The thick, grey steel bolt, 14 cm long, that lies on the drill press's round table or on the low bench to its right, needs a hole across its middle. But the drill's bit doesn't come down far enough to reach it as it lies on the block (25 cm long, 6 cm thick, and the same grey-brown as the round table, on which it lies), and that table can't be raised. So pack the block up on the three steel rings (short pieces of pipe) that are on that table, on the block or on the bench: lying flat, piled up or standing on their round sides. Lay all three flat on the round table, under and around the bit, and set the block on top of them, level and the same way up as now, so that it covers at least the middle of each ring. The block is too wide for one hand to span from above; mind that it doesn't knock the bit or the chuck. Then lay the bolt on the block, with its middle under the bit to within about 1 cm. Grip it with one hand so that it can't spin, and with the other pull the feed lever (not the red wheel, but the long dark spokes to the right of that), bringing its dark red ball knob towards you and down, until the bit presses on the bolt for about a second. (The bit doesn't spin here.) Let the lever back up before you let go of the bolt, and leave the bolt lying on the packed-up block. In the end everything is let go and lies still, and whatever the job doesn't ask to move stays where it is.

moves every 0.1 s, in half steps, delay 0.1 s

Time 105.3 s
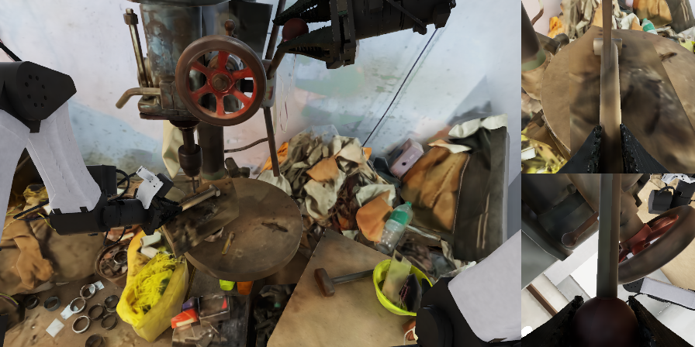C540 R508525354406531516514575436036 L458632370569545557565497424016

R507502504
R507502504
R509502504
R507502504
R510500498501506496528 L500498502500500500540
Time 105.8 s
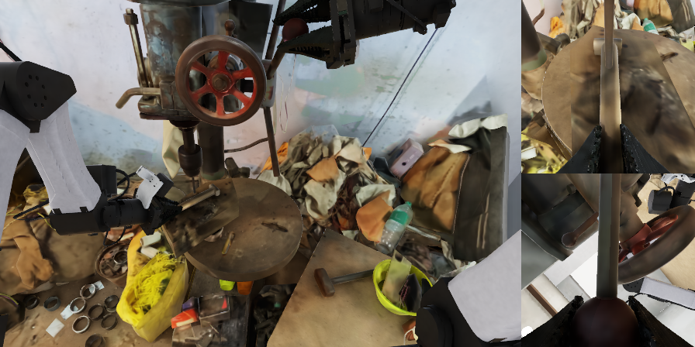C540 R508525354406531516514575436036 L458632371568545557565497424016

R513498493501506496528 L500498500500500500540
R517490485502508493515 L501496498500502500532
R517480477506508492500 L504494491498504499500
R542464461509518487500 L502494483498506499500
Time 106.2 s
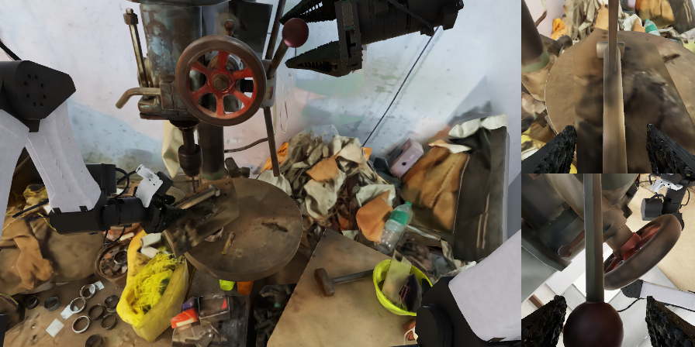C540 R512528354409537520513570429063 L458630372568545558566499425057

R563452449510526483500 L498494474496506499500
R575444446514530480500 L487490456493508498500
R574444449516528480500 L475484442493510498500
R547450472517518487500 L458478422491512496500
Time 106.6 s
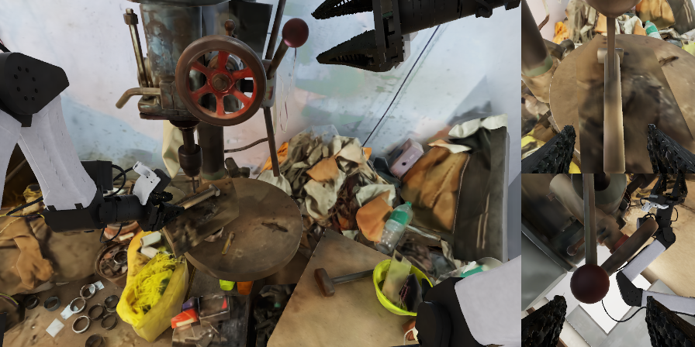C540 R524522348418545535506569428063 L455627369567545559566500425057

R524460488519508493500 L448474410490514494500
R503472497518498498500 L443476405490512492500
R496472499520494497500 L444476407491510490500
R494472500520494499500 L464490429492508492500
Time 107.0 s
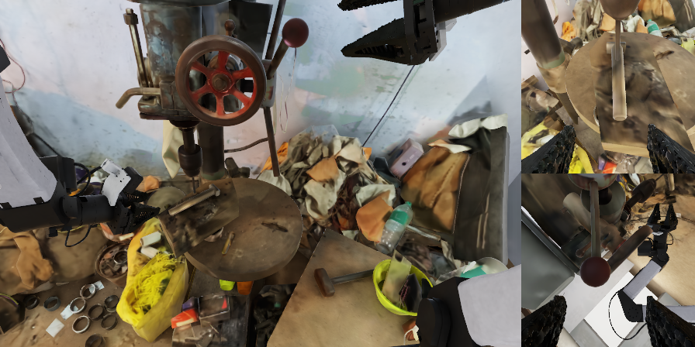C540 R528521347421547540503569427063 L442620361565545561567502426057

R492470500520494499500 L479502450492506494500
R492472500520494499500 L505512464492508492500
R492472500520494499500 L516514465489508490500
R492472500520494499500 L517512469491508488500
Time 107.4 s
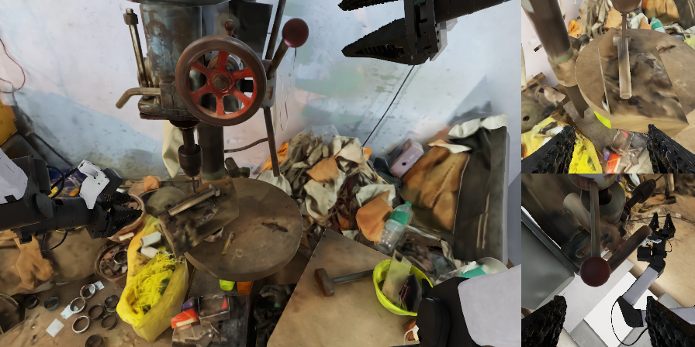C540 R528520347421546540504569428063 L438618359564545562568504427057

R492472500518494499500 L517512469489508488500
R494478501515496500500 L517510469489508488500
R494486501508496500500 L515510471489506488500
R496494501 L513510476491506490500
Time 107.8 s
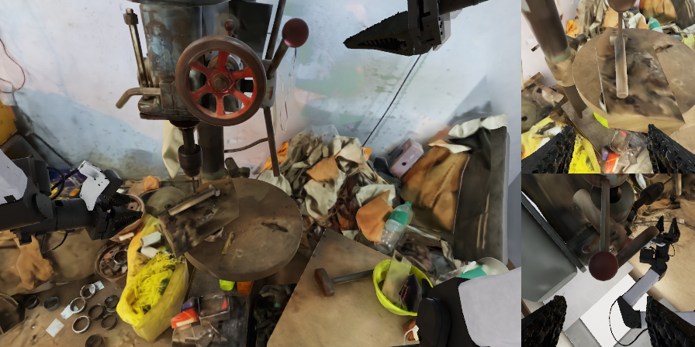C540 R529517347422544543505574433063 L438619357566545560567502426057

R496498499 L512508481494504491500
R496500499 L509508485495502495500
R496504499 L506508490
R496504499 L503508495
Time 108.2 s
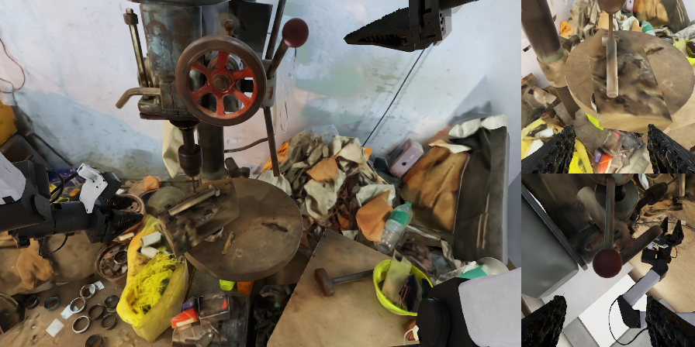C540 R528516347421544543506575435063 L440619355568544559566499424057

R498504500 L501506498
R500504502 L500506498
R500504502 L500506498
R500504502 L500506498
R500504502 L500506498
R500504502 L501506498
R500504500 L501506498
